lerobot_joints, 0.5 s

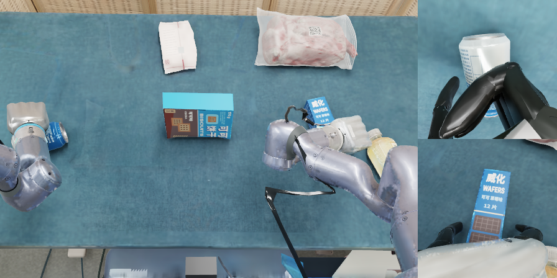R joints 55 -115 49 -60 6 95 -39, 448 -304 41, 46 20 -86, 41 -91 0, 87, tips -7 78 135, -17 148 141, -25 76 98, -38 82 79, -53 78 68. L joints -59 -87 7 -85 -5 71 46, 416 390 43, 0 0 -100, 95 30 0, 88, tips 5 75 136, 17 150 140, 25 80 93, 39 85 77, 54 82 65. Camera 0 2 854, 46 -1 -89, 2 -100 2
{"right_j1.pos": 55.0, "right_j2.pos": -115.2, "right_j3.pos": 49.4, "right_j4.pos": -59.6, "right_j5.pos": 6.0, "right_j6.pos": 94.6, "right_j7.pos": -38.9, "right_grip.pos": 84, "right_thumb_x.pos": -7.3, "right_thumb_y.pos": 78.1, "right_thumb_z.pos": 134.8, "right_index_x.pos": -17.5, "right_index_y.pos": 148.4, "right_index_z.pos": 141.2, "right_middle_x.pos": -25.1, "right_middle_y.pos": 75.5, "right_middle_z.pos": 98.3, "right_ring_x.pos": -38.0, "right_ring_y.pos": 82.1, "right_ring_z.pos": 78.9, "right_little_x.pos": -53.1, "right_little_y.pos": 78.4, "right_little_z.pos": 68.2, "left_j1.pos": -58.8, "left_j2.pos": -87.0, "left_j3.pos": 6.8, "left_j4.pos": -84.9, "left_j5.pos": -4.6, "left_j6.pos": 70.9, "left_j7.pos": 46.1, "left_grip.pos": 87, "left_thumb_x.pos": 5.0, "left_thumb_y.pos": 74.7, "left_thumb_z.pos": 136.2, "left_index_x.pos": 17.0, "left_index_y.pos": 150.1, "left_index_z.pos": 140.3, "left_middle_x.pos": 24.7, "left_middle_y.pos": 80.1, "left_middle_z.pos": 92.7, "left_ring_x.pos": 38.7, "left_ring_y.pos": 85.2, "left_ring_z.pos": 76.8, "left_little_x.pos": 53.6, "left_little_y.pos": 81.9, "left_little_z.pos": 65.1}

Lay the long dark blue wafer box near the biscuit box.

{"right_j1.pos": 55.0, "right_j2.pos": -116.2, "right_j3.pos": 49.0, "right_j4.pos": -58.3, "right_j5.pos": 5.7, "right_j6.pos": 93.9, "right_j7.pos": -38.5, "right_grip.pos": 91, "right_thumb_x.pos": -7.3, "right_thumb_y.pos": 78.3, "right_thumb_z.pos": 134.6, "right_index_x.pos": -17.5, "right_index_y.pos": 148.1, "right_index_z.pos": 141.2, "right_middle_x.pos": -25.1, "right_middle_y.pos": 75.5, "right_middle_z.pos": 98.3, "right_ring_x.pos": -38.0, "right_ring_y.pos": 82.1, "right_ring_z.pos": 78.9, "right_little_x.pos": -53.1, "right_little_y.pos": 78.4, "right_little_z.pos": 68.2, "left_j1.pos": -58.8, "left_j2.pos": -87.2, "left_j3.pos": 6.8, "left_j4.pos": -84.6, "left_j5.pos": -4.6, "left_j6.pos": 71.0, "left_j7.pos": 46.1, "left_grip.pos": 92, "left_thumb_x.pos": 4.9, "left_thumb_y.pos": 75.3, "left_thumb_z.pos": 135.8, "left_index_x.pos": 17.1, "left_index_y.pos": 149.4, "left_index_z.pos": 140.5, "left_middle_x.pos": 24.7, "left_middle_y.pos": 80.1, "left_middle_z.pos": 92.7, "left_ring_x.pos": 38.7, "left_ring_y.pos": 85.2, "left_ring_z.pos": 76.8, "left_little_x.pos": 53.6, "left_little_y.pos": 81.9, "left_little_z.pos": 65.1}
